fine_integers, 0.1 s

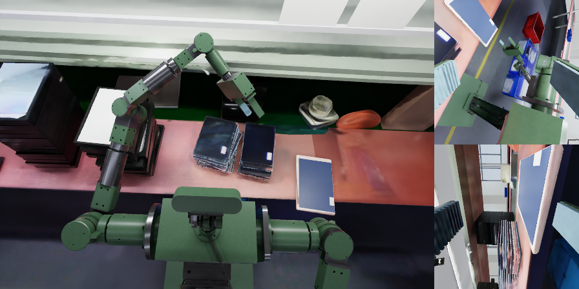R 88 -522 67, 100 -5 -1, -1 0 -100, 85. L 397 -139 472, -46 -63 -62, -57 -33 76, 86. Camera -100 -15 1176, 46 0 -89, 3 -100 2
8771,-52197,6666,-11924,12500,-12428,8523,39690,-13947,47195,20262,-9757,-2002,8600

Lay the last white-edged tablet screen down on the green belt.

8755,-52195,6678,-11923,12501,-12425,8595,38437,-14114,49346,19595,-9842,-2323,8554
